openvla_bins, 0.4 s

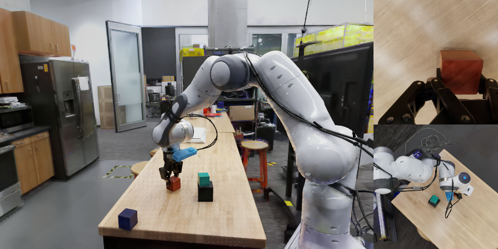R -71 281 1101, 3 98 18, -65 16 -74, 51. Camera 529, 0 -98 -20

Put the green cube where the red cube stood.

132 101 120 128 123 127 255
